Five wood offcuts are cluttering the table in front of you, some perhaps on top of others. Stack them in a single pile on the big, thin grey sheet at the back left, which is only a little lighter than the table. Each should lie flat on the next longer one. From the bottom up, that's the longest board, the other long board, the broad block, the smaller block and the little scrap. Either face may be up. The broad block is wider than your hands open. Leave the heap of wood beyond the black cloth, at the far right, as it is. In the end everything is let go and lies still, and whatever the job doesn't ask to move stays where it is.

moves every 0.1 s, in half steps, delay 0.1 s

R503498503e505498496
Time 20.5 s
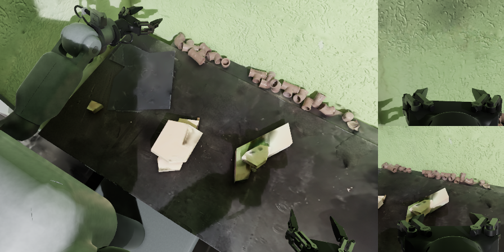C567 R572661265515558580598500482090e478641176 L472664425560530574578498438090e383657296

R506490511500496497500e516492487
R512480521502492496500e534480475
R518474532502490493500e551470464
R520470543501486494500e568458457
R516466554501484494500e583444453
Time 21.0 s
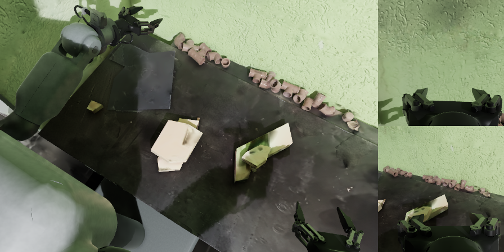C567 R575655271512555583599498488090e488634170 L472664425560530574578498438090e383657296

R513466564499482496500e596432453
R504476571497480500500e608418459
R500484580497480503500e617408467
R492496582494482505500e620398480
R484512582489484509500e624390494
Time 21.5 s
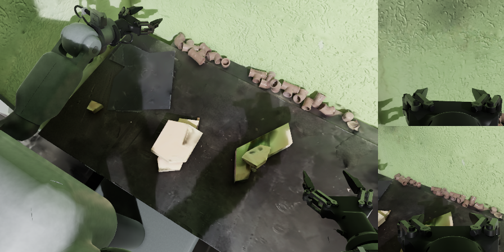C567 R577648288501553585600498500090e510618162 L472664425560530574578498438090e383657296

R476528581486486511500e627384513
R472546577483490514500e625382533
R467566568477492516500e620386552
R466582556473496514500e612392571
R467592545472498513500e602398584
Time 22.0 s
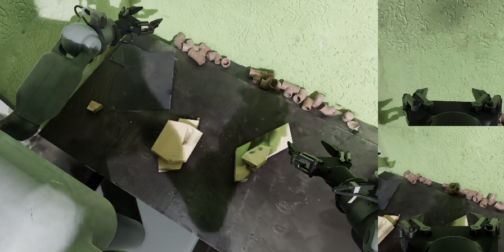C567 R572657308489561578599512505090e539591169 L472664425560530574578498438090e383657296

R464602529468500511500e589410597
R470608514464502509500e577422605
R471606503464502506500e565434609
R475604495467504504500e553448606
R480590485470504501500e539456599
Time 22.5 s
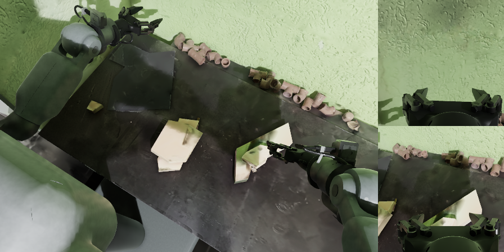C567 R566681313486579560597522495090e559571192 L472664425560530574578498438090e383657296

R487574484475504497500e529466587
R492560484479502496500e521476573
R492546484483500498500e514486555
R497528490489500499500e508492535
R498512494e503496516
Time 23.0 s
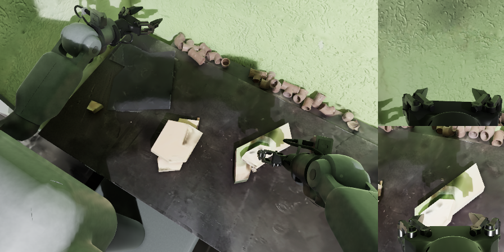C567 R564697310489589544597519487090e565564210 L472664425560530574578498438090e383657296

R499504496
hold
hold
hold
R497502503500510497500
R495502504503522495500
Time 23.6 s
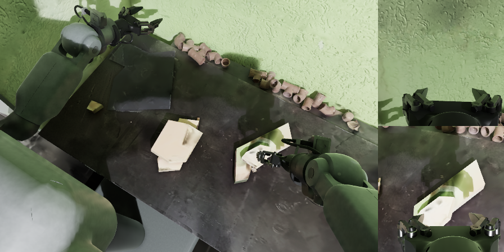C567 R564698309490590543597518485090e566564211 L472664425560530574578498438090e383657296

R481502505505534493500
R478504502505546493500
R468504502502548493500
R470506501501548492500
R465506508500546490500
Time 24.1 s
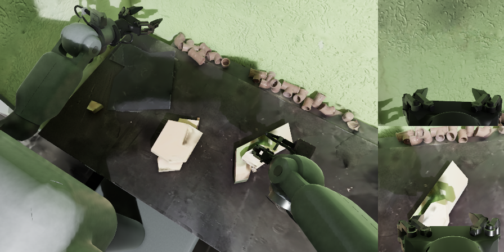C567 R564698311520587545582510444090e566567215 L472664425560530574578498438090e383657296

R464508506497546493500
R464508509495544491500
R466508512494544489500
R468532511495526497500
R476550515497510500500
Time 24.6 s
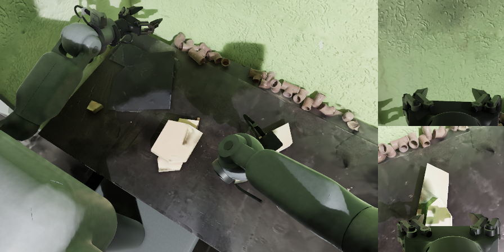C567 R559701312542586529554502416090e567571235 L472664425560530574578498438090e383657296

R494548499499506498500
R494534502
R496518501
R500506503
R498500504
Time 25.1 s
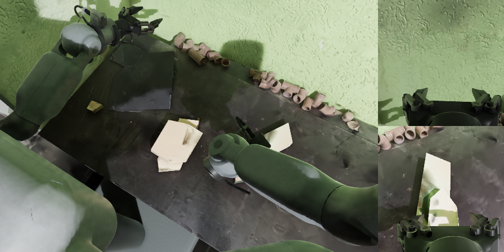C567 R558708312543586527552500414090e567576243 L472664425560530574578498438090e383657296

R501498504
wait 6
R500500500500500500460
R500500500500500500460
R500500500500500500460
R500500500500500500460
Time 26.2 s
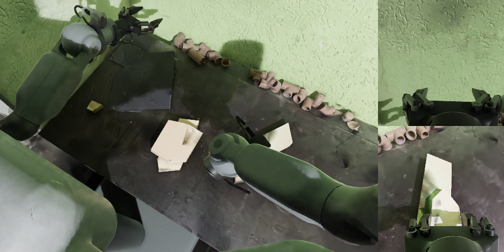C567 R558708312543586527552501414060e567576243 L472664425560530574578498438090e383657296

R500484500500500500460
R500466500500500500460
R489452527500490500460
R479448553500478500490
R467472589502466499490e494488531
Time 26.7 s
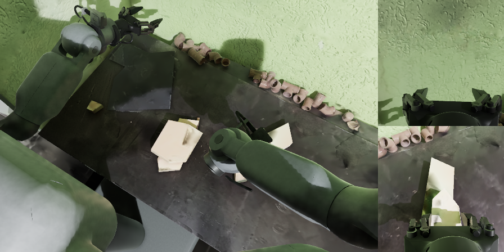C567 R557702315542586528556500417060e567573243 L472664425560530574578498438090e383657296

R458496614503458500490e490500557
R454516617501454502490
R455520616500454500490
R459532605500460497490
R464542599500464497490
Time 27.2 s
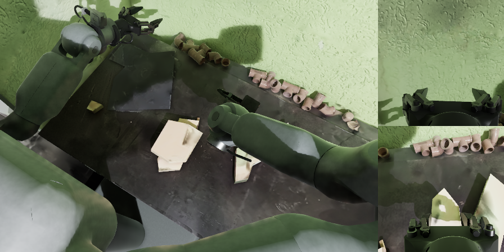C567 R546703342527586543583501444060e564573256 L472664425560530574578498438090e383657296

R476554556499478498490
R490554523500492500490
R494546502
R499532498
R499516498
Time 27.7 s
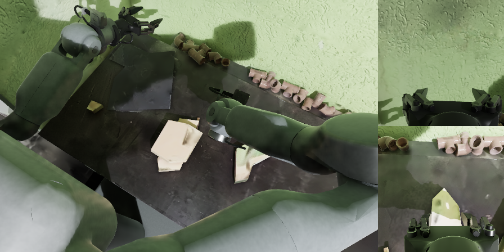C567 R542714353521586546590501456060e559579266 L472664425560530574578498438090e383657296

R499506498
hold
hold
R499502498500500500520
R499500498500500500520
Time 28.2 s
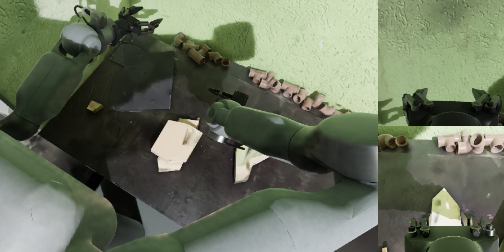C567 R542715353521586546590501456060e559579267 L472664425560530574578498438090e383657296

R499490498500498500517
R502482499500500500505
R505458496502502499500
R507440489503504497500
R530448458518522490500
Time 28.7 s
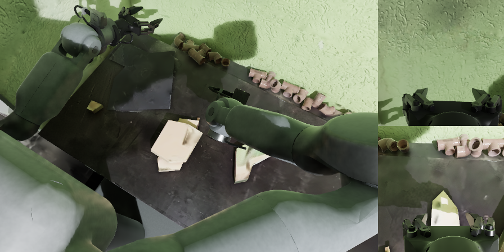C567 R542708352523585547590500456078e560578264 L472664425560530574578498438090e383657296

R553464426532540482500
R553504385529546479508
R552520383528546477508
R543528391522542477509
R535526404517538476505e490632428
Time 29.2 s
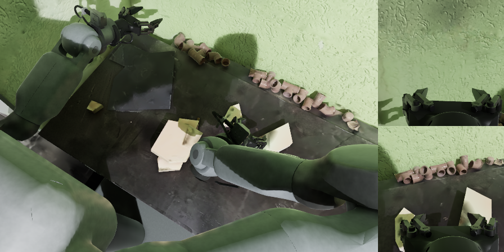C567 R560702332561559553565501424086e562587255 L472664425560530574578498438090e383657296

R526524430512530483500
R528526433508526491500
R513512469503512495500e491542461
R505508483
R503502495
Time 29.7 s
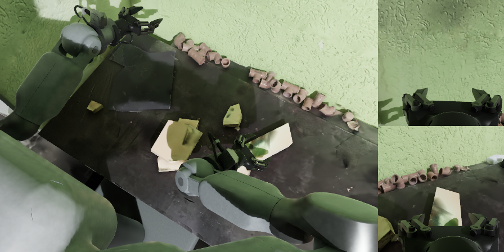C567 R564705322574549547553501415089e560605245 L472664425560530574578498438090e383657296

R504498499
R503500497
R503500497
R503500497
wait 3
R513506507
R525512515
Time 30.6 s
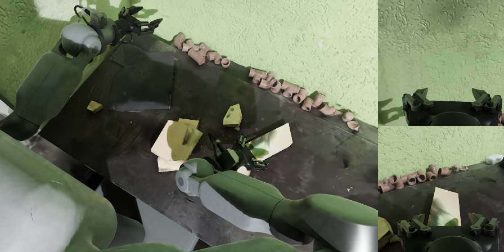C567 R565706322574549546553501415089e559607244 L472664425560530574578498438090e383657296

R527528517500498500500e493526475
R521546514e484542471
R513550497
R503540495
R493518503e490522488
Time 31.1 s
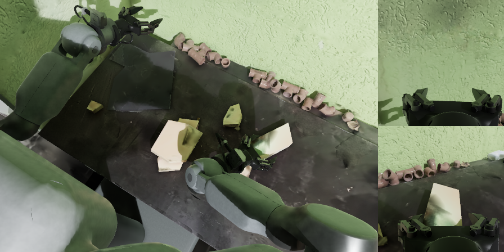C567 R570714324574549547553501415089e557611241 L472664425560530574578498438090e383657296

R494506502e494514487
R497504497
hold
hold
hold
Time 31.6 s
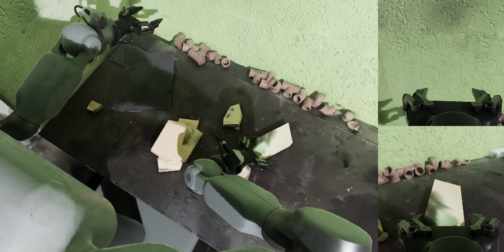C567 R570715324574549547553501415089e556614240 L472664425560530574578498438090e383657296

hold
R498500501500500500460
R500500500500500500460
R498500501500500500460e494516474
R498500501500500500460e491522466
R502482496501502502460
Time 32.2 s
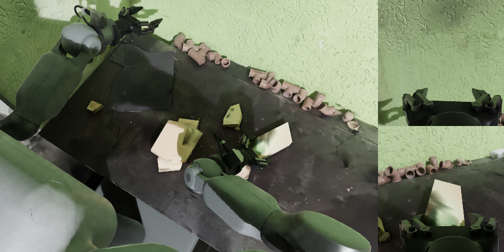C567 R569715325573549547553501415085e556614237 L472664425560530574578498438090e383657296

R503460497
R492424512502494499490
R482396522502490499490e516474453
R444414548502478499490e506490467
R413442568504468499490
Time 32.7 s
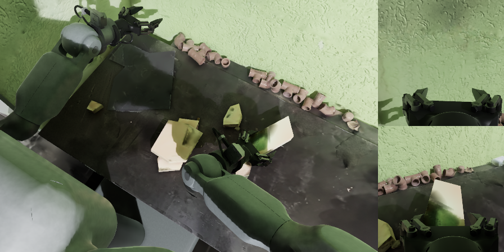C567 R564700328570550551559500419085e558611233 L472664425560530574578498438090e383657296

R388474578503460500490
R383486582503456500490
R382488583502456499490
R383488582502458499490
R382486586503458500490
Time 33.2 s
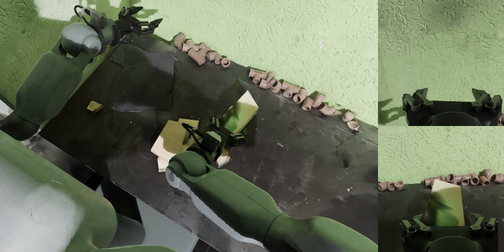C567 R534698346546551573585501447085e557612238 L472664425560530574578498438090e383657296

R386486585504458499490
R389486585504460499490
R388488584503460497490
R383486585503458497490
R383486585504458499490
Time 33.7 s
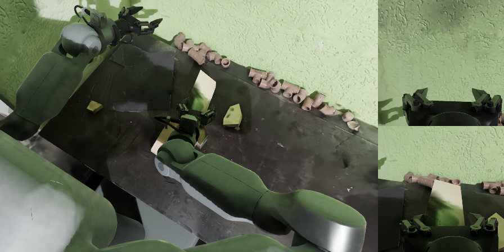C567 R507698363518551584598501478085e555613249 L472664425560530574578498438090e383657296

R386484585504460499490
R386486585502458499490e477492573
R384484586503458500490e472490577
R384482589504460499490
R383488585504460499490
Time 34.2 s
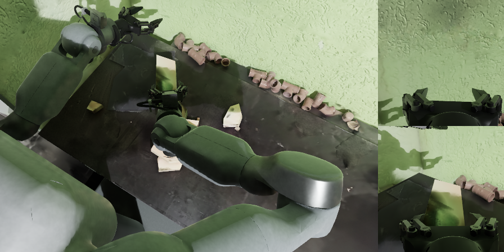C567 R478698381485550585599502516085e549611265 L472664425560530574578498438090e383657296

R379490583504458499490
R398524575503466497490
R412552566503472500490
R445572534500484500490
R476576512
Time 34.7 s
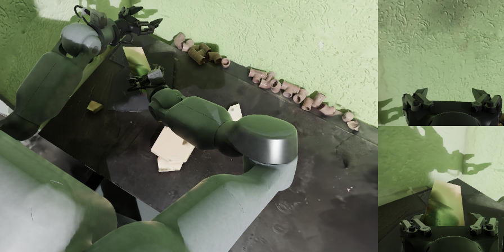C567 R453706399459549577589501546085e536614282 L472664425560530574578498438090e383657296

R489556499
R490538498
R488514502
R490504500
R490502498
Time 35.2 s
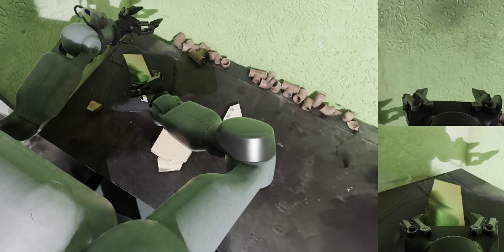C567 R453715399459549577588500547085e530619284 L472664425560530574578498438090e383657296

R490502498
R490500498
R490500498
R494500499
hold
hold
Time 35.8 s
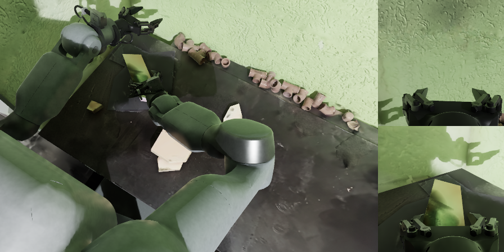C567 R452715398459549577589501546085e530620283 L472664425560530574578498438090e383657296

hold
hold
R500500500500500500514
R500500500500500500506
R500488500500500500505 Le470494517
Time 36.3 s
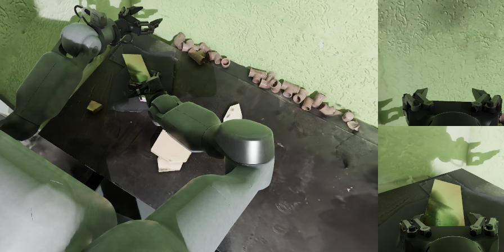C567 R452715399459549577589501546086e530619283 L472664425560530574578498438090e383657296

R502480499 Le462492523
R508458494 L500508482500506503500
R516440487e542472482 L504514463498510501500
R541446452496498498483 L500526436497516503500
R567460417495496497483 L502532413495520504500e412484489
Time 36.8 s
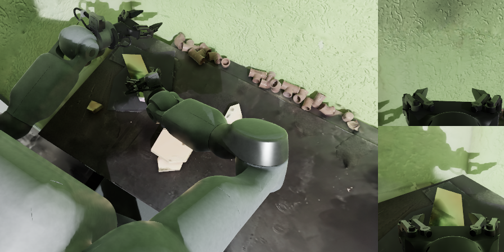C567 R452705395458550576588501547087e536615280 L472666420563531571575499434090e375656297

R589482397492494494470 L501540393494524505483e399478487
R593496389489494493479 L504544381495530507483
R591500387489496493469 L504546375495530507470
R588502387489496493479 L501546378495530507479
R588502387489494493470 L503546377494530508469
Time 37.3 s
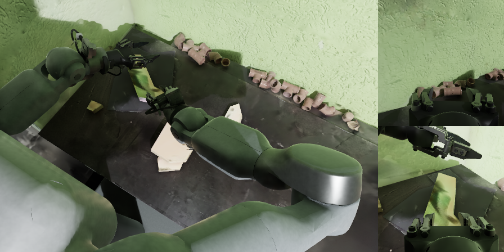C567 R472701367455557569585501553039e556601259 L473678389578537550554499416058e355651290

R590500388491494492479 L500548379494528508478
R593500389491496492469 L503546377495530507469
R590500386489498493479 L502548375496530508479
R590500386491498495491 L500548376496528508469
R588498387492496494500e517440401 L500548373495528507479
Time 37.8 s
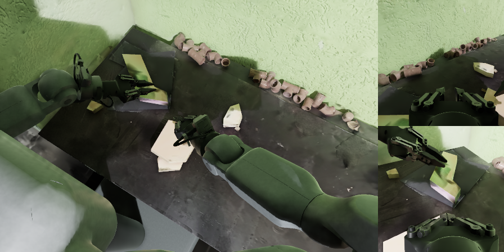C567 R489700341454564562581501559000e565590239 L474688362585544529532501405017e343645286

R584500398491498492500e508446408 L499544385495528507490
R576498407492498494500 L500540395495524507500
R558498432495498497500 L498528424497516505500
R546502449495500497500 L498520440495512504500
R524500475 L497510471498506501500
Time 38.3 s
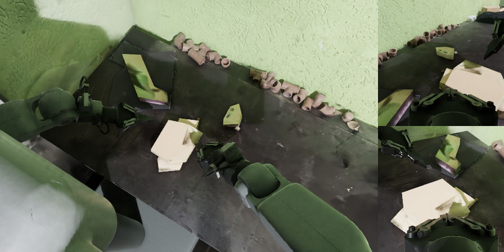C567 R505699319454569556578501562000e567579218 L474697338587549510512501401000e337641285

R511502491 L497504487
R502502496 L496502495
R502502496 L496504495
R502502496 L496502495
R502504496 L496502495
R502504496 L497502497
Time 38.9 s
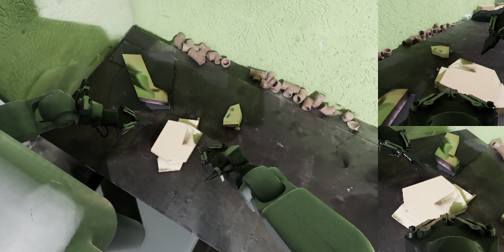C567 R507699317455570555578501562000e566578215 L474698336587549509510501400000e336640286

hold
hold
hold
hold
R500512500 L503512497
R498524501 L505524496
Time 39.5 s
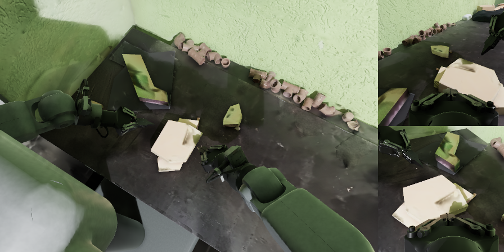C567 R507699317455570556578501562000e566579217 L474699335587549509510500400000e336640286

R496544501 L505542493
R493554503 L508552494
R488548502 L509546492
R484532503 L511532494
R490516503 L507514499
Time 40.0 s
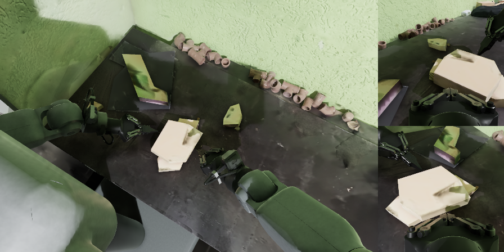C567 R506709317455570556578501562000e567583222 L476708333587549508510500400000e339642285

R494506502 L504506502
L501502504
hold
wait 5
R494500505 L507500497
R486500509 L515500493
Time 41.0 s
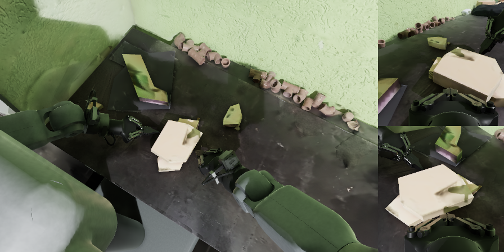C567 R505710318455570555578501562000e567584225 L477709333587549509510500400000e340643285

R480498511 L520500489
R476498512 L517500489
R474484509 L514488486
R474470506 L510476484
R464450509504496505500 L501456486497500497500
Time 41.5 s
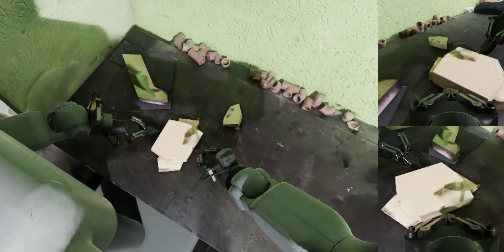C567 R505711319458572555580500561000e567584226 L478709333585551510511501401000e341644284

R452438513504496505500 L493442488
R422448525504494505500 L462452492499492496500
R396460533505492506500 L438466496499486496500
R377476533505488506500 L418486494497482497500
R369486529504486505500 L413492498499482496500
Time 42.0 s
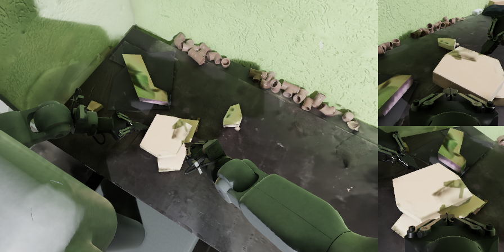C567 R494704323458572555579499561000e567584229 L466703335584551519521501402000e332637279

R367496526502486506500 L412500497497482497500
R367498526501486507500 L412504499497482497500
R383510521501488507500 L426514498499484496500
R399520518503488507500 L439526498499486496500
R429530508502492506500 L471536493497494497500
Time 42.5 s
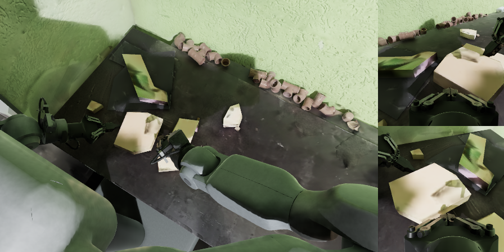C567 R472709329455572553575499566000e563593247 L443707338580550534538501408000e322625268

R456532503502494506500 L495538491
R470522501502496506500 L510526490
R473516499501496504500 L513520487
R483506495501496504500e496502511 L504510492
R495498494501496504500 L495502494
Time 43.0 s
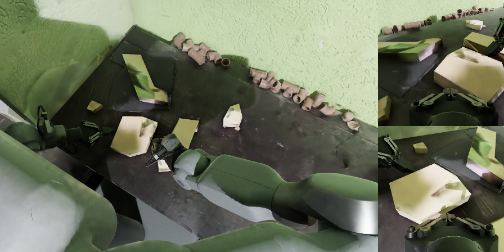C567 R468717330453571552574500567000e560599252 L439715338579550535540501409000e323626267

R502492490 L486496496
R514490491 L480494501
R515494496 L485496504
R509500498 L494498502
hold
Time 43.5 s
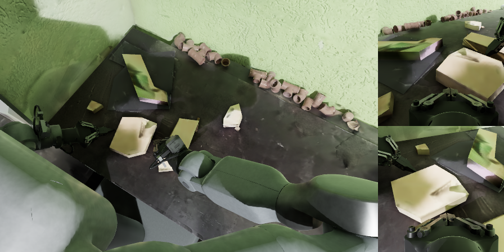C567 R469716329451570552573501568000e561598251 L436715338580549534539500408000e322625267

hold
R500482497
R500464497
R514446504501516502500
R526438510503532503500
R537458511505548503522
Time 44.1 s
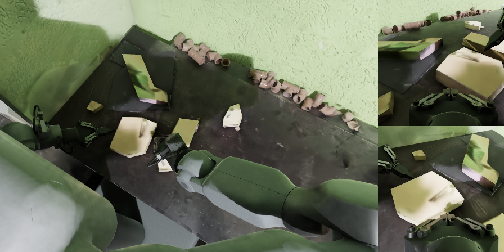C567 R471709330455570556578501562000e562596248 L436715338580549534539500408000e322624267

R547482513507560505522
R542504504504564505540
R541508506504564505527
R532508508507562505538
R533510509505562503526
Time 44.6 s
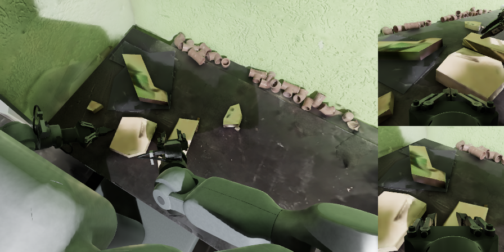C567 R486705335493564576600499509046e560606242 L436715338580549534539500408000e322624267

R525512508505556503538
R520510512507550502526
R513510510504536502516
R505506509501524502500
R502502506500512500500
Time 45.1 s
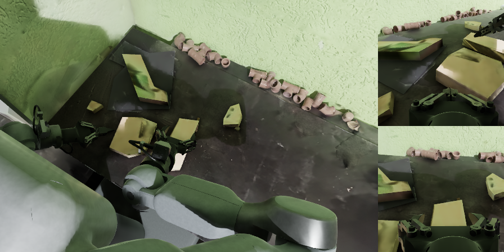C567 R496707338528561574594501465089e550621247 L436715338580549534539500408000e322624267

R495500504
hold
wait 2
R502512499
R502524496
R499534496
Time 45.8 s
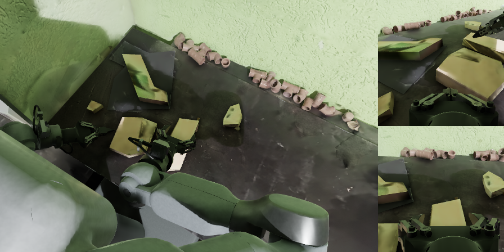C567 R496709338530561574592501461089e548624248 L436715338580549534539500408000e322624267

R497538497
R496534498
R497528500e487520490
R497516500e491514489
R500506497
